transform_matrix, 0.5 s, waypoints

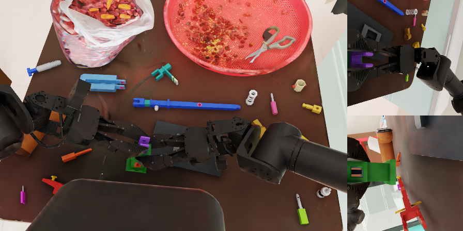R 313 58 112, -13 96 -25, -98 -8 21, 34. L 323 55 156, -2 -87 -50, -98 -9 20, 28. Camera 73 -45 819, 45 4 -89, 9 -100 0
right matrix: -0.179 -0.975 -0.131 0.313 -0.270 -0.079 0.960 0.058 -0.946 0.207 -0.249 0.112; gripper: 0.034
left matrix: 0.214 -0.977 -0.023 0.323 -0.488 -0.087 -0.869 0.055 0.846 0.197 -0.495 0.156; gripper: 0.028

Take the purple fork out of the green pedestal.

right matrix: -0.179 -0.975 -0.131 0.313 -0.266 -0.080 0.961 0.060 -0.947 0.207 -0.245 0.113; gripper: 0.022
left matrix: 0.214 -0.977 -0.023 0.328 -0.488 -0.087 -0.869 0.049 0.846 0.197 -0.495 0.180; gripper: 0.015
